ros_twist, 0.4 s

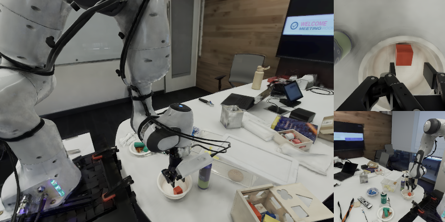R 401 -137 87, 0 0 -100, -100 -1 0, 46. Camera 136 -516 652, 45 77 -46, 86 -51 -2

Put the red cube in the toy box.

twist: {linear: {x: 0.007, y: -0.005, z: -0.090}, angular: {x: 0.00, y: 0.00, z: -0.04}}
gripper: {position: 0.045}
